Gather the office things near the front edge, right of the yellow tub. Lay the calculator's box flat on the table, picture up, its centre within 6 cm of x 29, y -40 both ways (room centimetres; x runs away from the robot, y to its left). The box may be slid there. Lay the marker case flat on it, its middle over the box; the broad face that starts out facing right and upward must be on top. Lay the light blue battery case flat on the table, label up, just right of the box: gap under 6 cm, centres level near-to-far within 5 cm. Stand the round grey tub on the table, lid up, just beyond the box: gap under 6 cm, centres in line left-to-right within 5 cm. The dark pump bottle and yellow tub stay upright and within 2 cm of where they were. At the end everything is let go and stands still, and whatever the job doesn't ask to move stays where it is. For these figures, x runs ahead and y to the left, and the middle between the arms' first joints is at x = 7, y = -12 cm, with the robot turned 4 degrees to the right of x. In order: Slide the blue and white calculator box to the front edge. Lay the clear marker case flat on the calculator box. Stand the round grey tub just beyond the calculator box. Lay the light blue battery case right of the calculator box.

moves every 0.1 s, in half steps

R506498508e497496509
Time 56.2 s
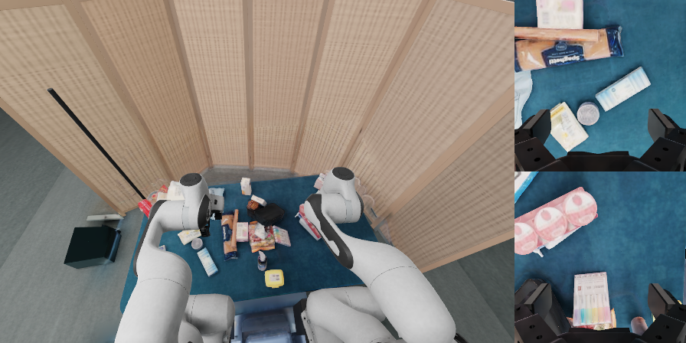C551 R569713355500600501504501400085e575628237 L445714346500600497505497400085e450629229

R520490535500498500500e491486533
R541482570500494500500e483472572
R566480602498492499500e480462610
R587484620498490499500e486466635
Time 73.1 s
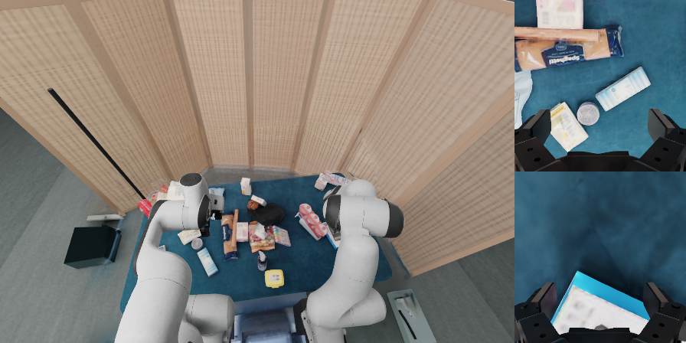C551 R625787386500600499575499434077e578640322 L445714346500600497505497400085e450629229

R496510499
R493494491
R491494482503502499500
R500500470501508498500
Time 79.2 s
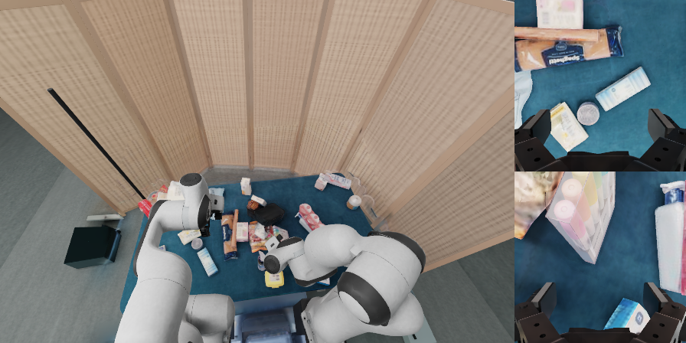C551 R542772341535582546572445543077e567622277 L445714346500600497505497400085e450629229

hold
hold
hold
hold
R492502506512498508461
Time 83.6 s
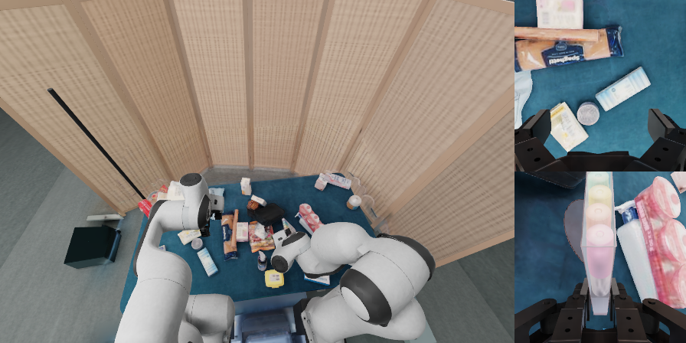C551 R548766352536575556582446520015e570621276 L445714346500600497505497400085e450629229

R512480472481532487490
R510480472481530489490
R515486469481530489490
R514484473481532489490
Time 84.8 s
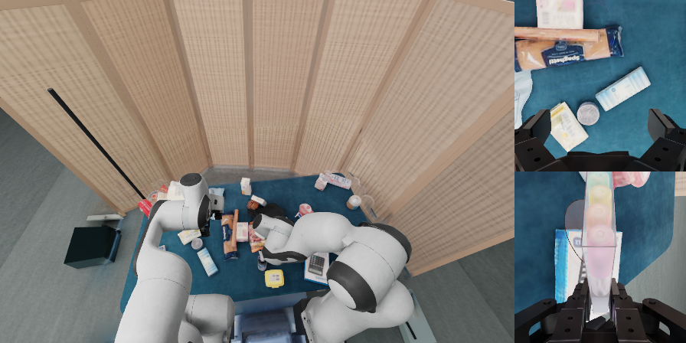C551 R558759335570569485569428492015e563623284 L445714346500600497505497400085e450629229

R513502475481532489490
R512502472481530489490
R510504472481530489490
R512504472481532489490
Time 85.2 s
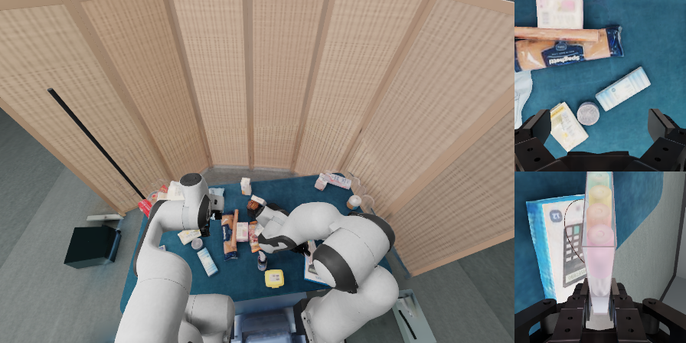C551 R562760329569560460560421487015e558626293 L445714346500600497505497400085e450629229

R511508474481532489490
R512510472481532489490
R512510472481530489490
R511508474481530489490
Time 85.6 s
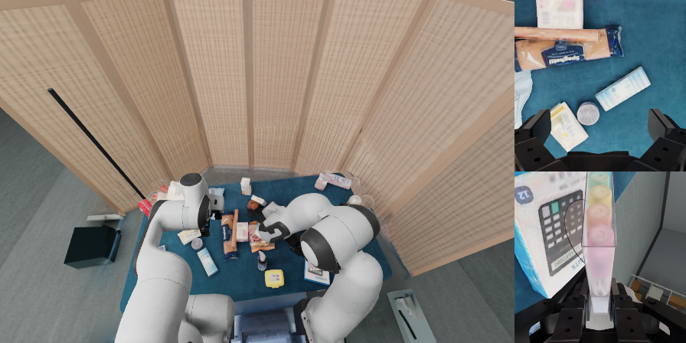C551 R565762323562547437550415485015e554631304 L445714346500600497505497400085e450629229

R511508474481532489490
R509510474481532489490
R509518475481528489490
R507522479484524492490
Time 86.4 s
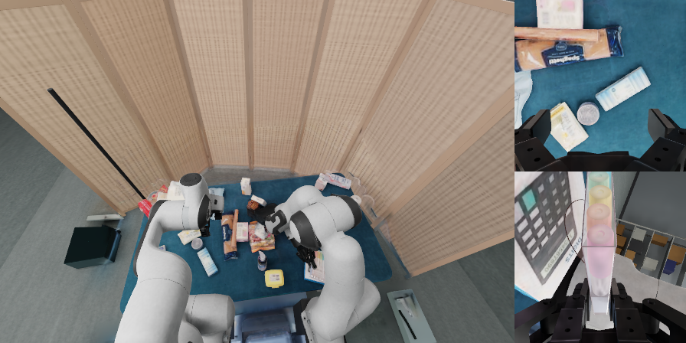C551 R568769317546529416538408489015e550642319 L445714346500600497505497400085e450629229

R496516499
R498516499
R496516499500502500490
R497512497
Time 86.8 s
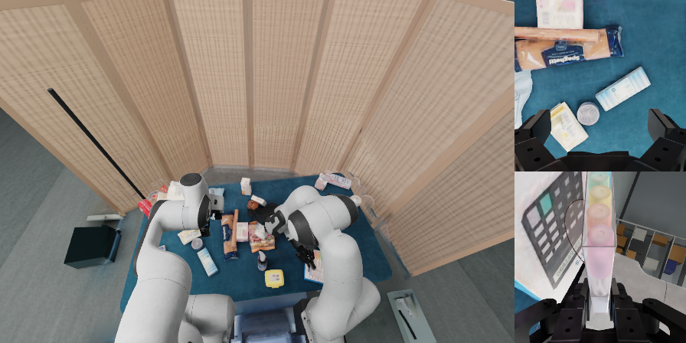C551 R568772316545529416538408488015e549644321 L445714346500600497505497400085e450629229

R499506497
hold
hold
hold
R496502501513502507515
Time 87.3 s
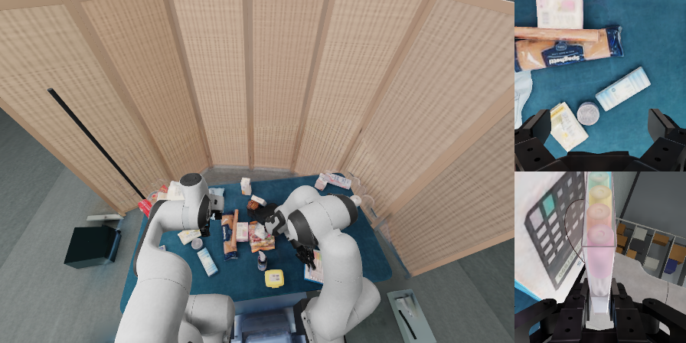C551 R568772317545531416538409487015e550643320 L445714346500600497505497400085e450629229

R495502502527502514515
R492498510536500519515
R493496514534500518508
R484502534522500510500
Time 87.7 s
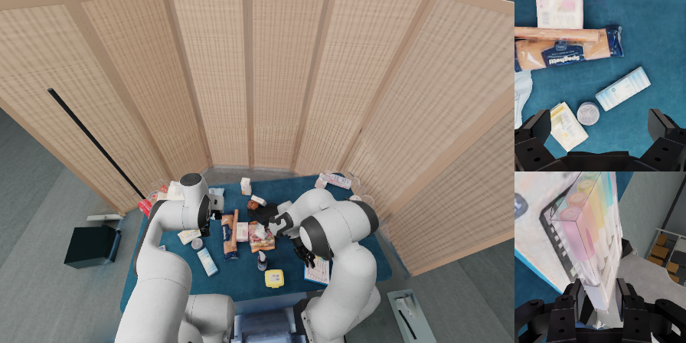C551 R566772320539554425549419467030e556634310 L445714346500600497505497400085e450629229

R477504547513500507500
R474484548
R476462538
R486440523
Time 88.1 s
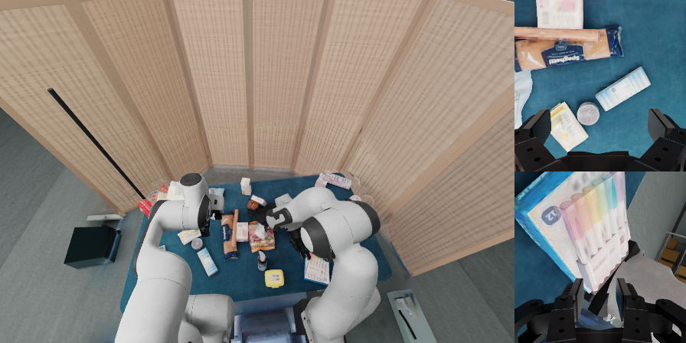C551 R562769328538557428550421464030e556633309 L445714346500600497505497400085e450629229

R488432515
R493428508
R495430509
R498460506
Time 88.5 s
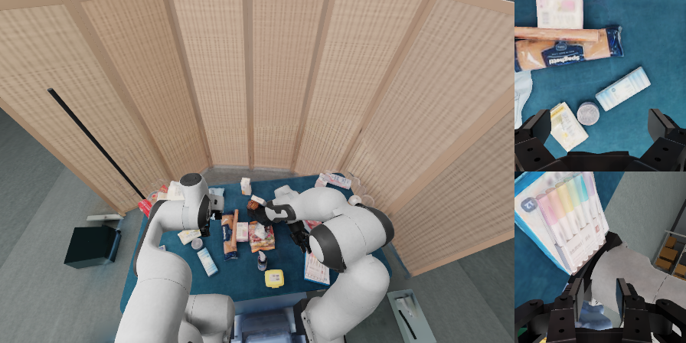C551 R560754332538558428550422464030e560629302 L445714346500600497505497400085e450629229

R500490500
R501508496
R500504500
hold
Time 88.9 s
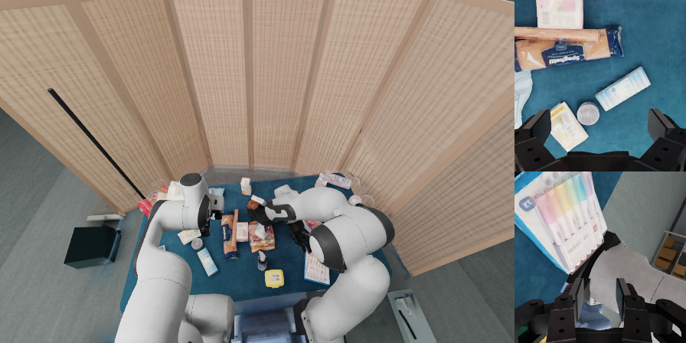C551 R560754332538557428550421464030e560628301 L445714346500600497505497400085e450629229

hold
hold
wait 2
R502502501e502500501
R511502506502506501500e506498500
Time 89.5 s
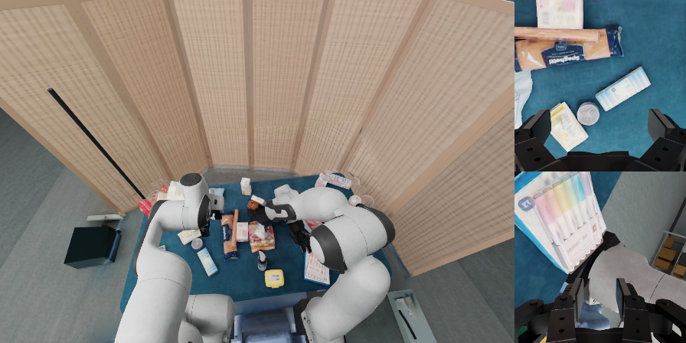C551 R560754332538557427550421464030e561628301 L445714346500600497505497400085e450629229

R521504512505514504500e517496500
R534506516511520506500e527494495
R545506518513524507500e535492491
R553508519514528507500e538492488
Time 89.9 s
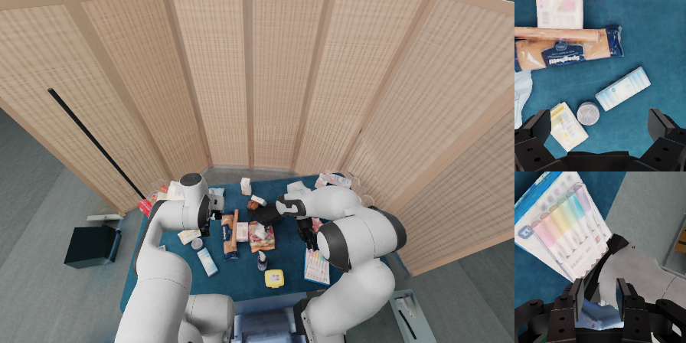C551 R568755335525564427546426451030e566627300 L445714346500600497505497400085e450629229

R562510522517534506500e541492487
R575508522519538507500e543490481
R585506517521540505500e542490472
R593504514524542504500e540490465
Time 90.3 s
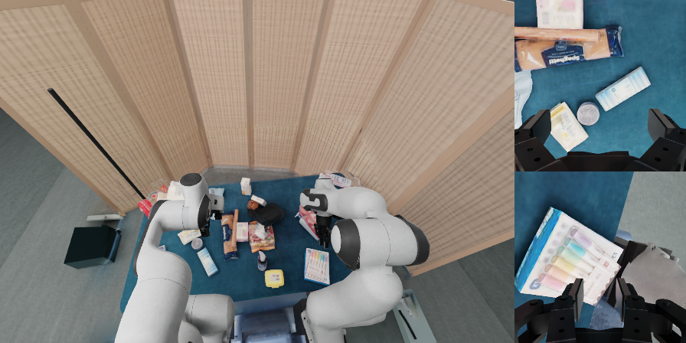C551 R585756340501575434531436429030e575625296 L445714346500600497505497400085e450629229

R601504508525544500500e535490461
R608502500526546499500e530490458
R616500490527548497500e524490456
R620498479525550494500e519492454
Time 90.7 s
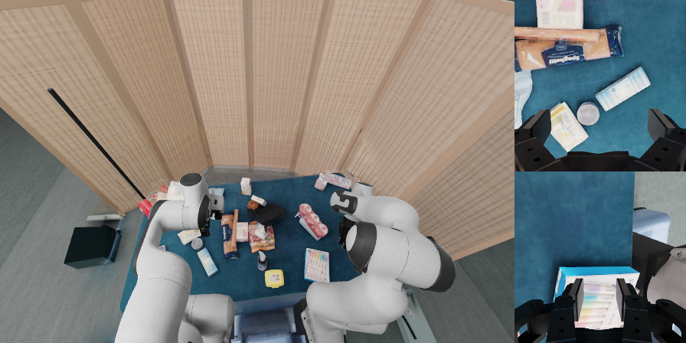C551 R610756339482586452501452413030e581623287 L445714346500600497505497400085e450629229

R622494467524548492500e510492453
R619492457523548489500e501492454
R617490446524548487500e492494457
R612488436521546484500e486494461
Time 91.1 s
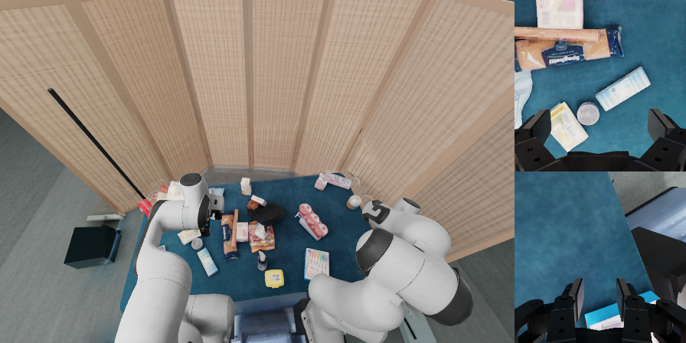C551 R636754329477594476464468412030e582622278 L445714346500600497505497400085e450629229

R602486428519542483500e482496466
R591486424514540484500e480496472
R583486421514538484500e480498478
R572486422512534485500e481498483
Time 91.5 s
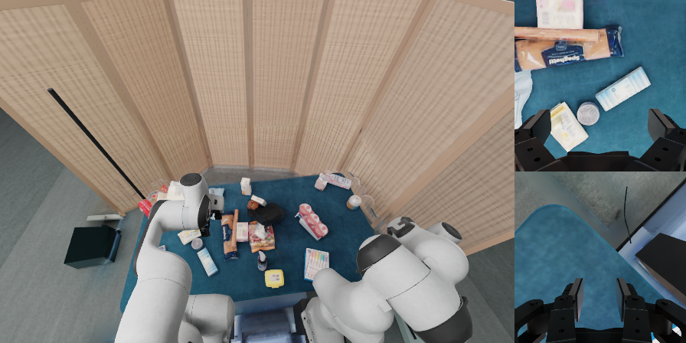C551 R656751312484598492436484425030e579621272 L445714346500600497505497400085e450629229

R558486427509530486500e479498486
R544488435507526487500e482500491
R534490446504520489500e485500495
R522494461503514492500e488500498
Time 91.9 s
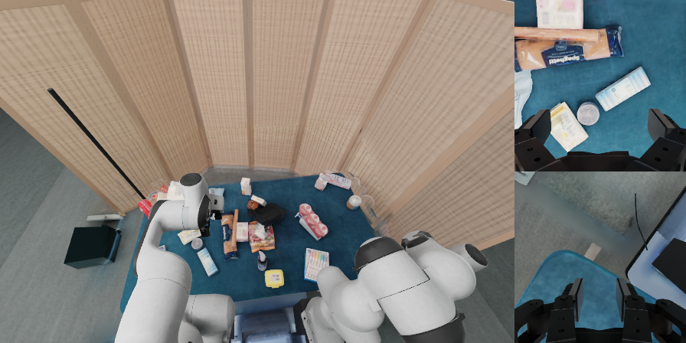C551 R665748299492600499423493437030e575621269 L445714346500600497505497400085e450629229

R511496481501508496500e494500500
R506498496e499500502
R501500503
hold
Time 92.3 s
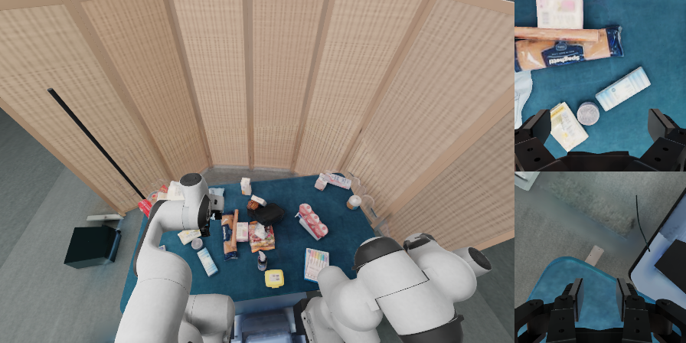C551 R666748297493600499422494438030e575621269 L445714346500600496505496400085e450629230

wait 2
L497504501e501498503
L494512506500506500500e503496510
L485524514500514500500e505490523
L476538521500520500500e506486536
L468548525501524498500e506482544
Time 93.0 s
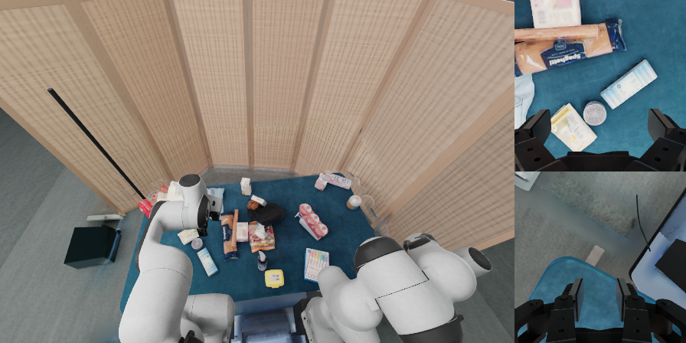C551 R666748297493600499421494438030e575621269 L441720349500600496494496400085e451627234

L463556525503528499500e506482549
L460564524503530499500e504482554
L457570521503532499500e501482562
L453574519500536500500e497484567
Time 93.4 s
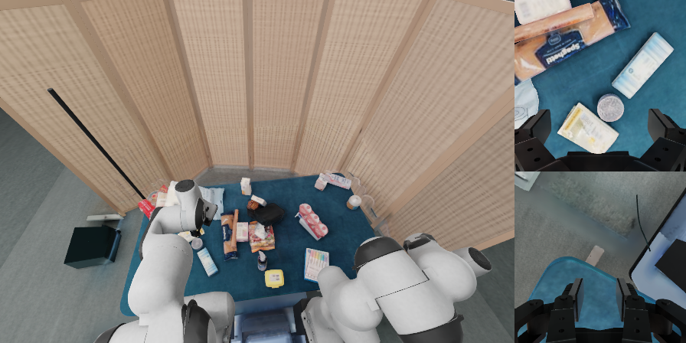C551 R666748297493600499421494438030e575621269 L433733353500600497470497405085e451623246

L450574514502536501500e495486568
L451574508503536499500e491490567
L453574500503536499500e489494562
L456570497503534499500e484496562
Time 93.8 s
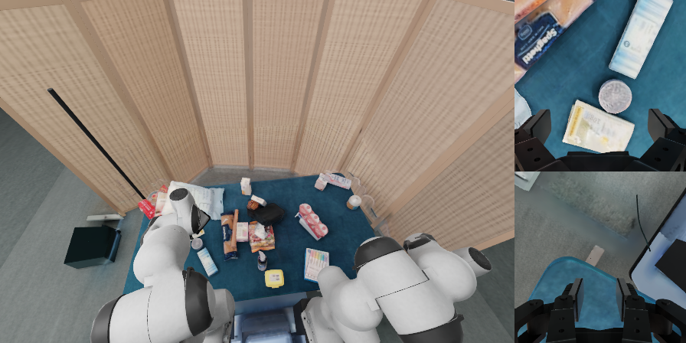C551 R666748297493600499421494438030e575621269 L423749354500600498446498416085e450621259

L462564495502532501500e484498558
L465558492502528501500e484500552
L468550489502526501500e485502543
L475540491502522501500e485502537
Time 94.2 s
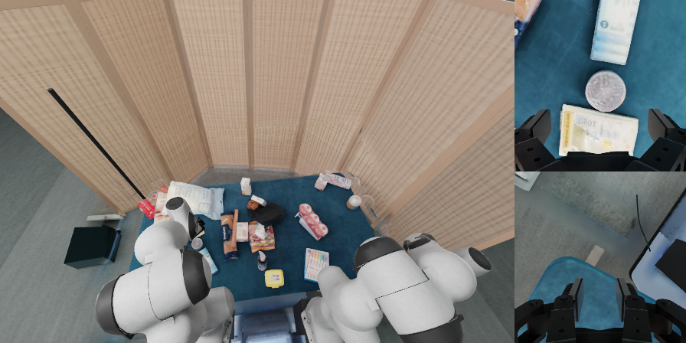C551 R666748297493600499421494438030e575621269 L416761352499600499430499429085e446621269

L484528492500514500500e489502526
L491516497500508500500e493502514
L496506499e497500508
hold
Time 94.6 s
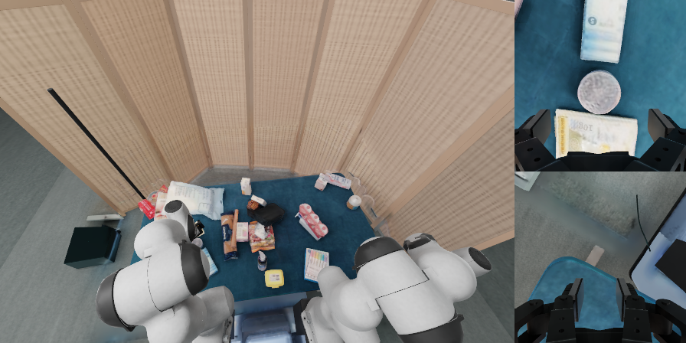C551 R666748297493600499421494438030e575621269 L414764351499600499426499433085e445622272

hold
hold
hold
L499524502500500500491
L499548502500500500491
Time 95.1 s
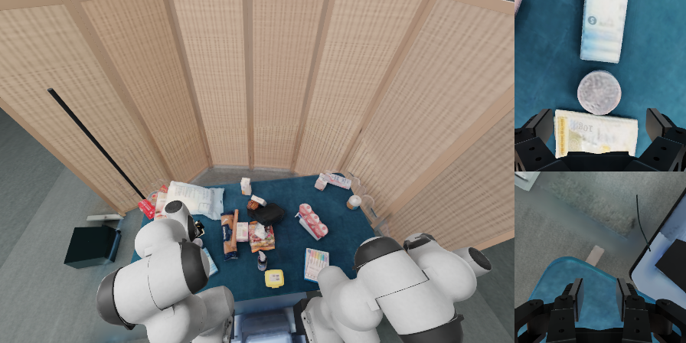C551 R666748297493600499421494438030e575621269 L414764351499600499426499433082e445622273

L499568502500500500494
L499564504
L499532504
L499528504
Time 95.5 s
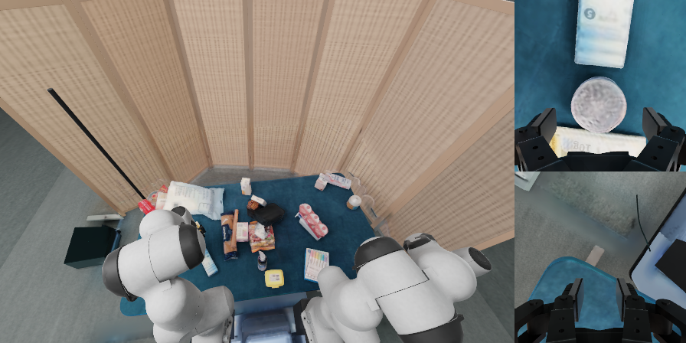C551 R666748297493600499421494438030e575621269 L414777351499600499426499433076e439625287

L499530502
L499542502
L499526504
L499514504
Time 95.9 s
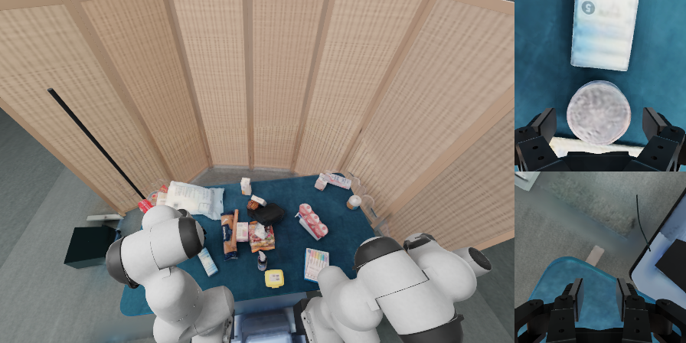C551 R666748297493600499421494438030e575621269 L414783351499600499426499433076e437627293

L499514502
L500522500
L499520502
L499516504
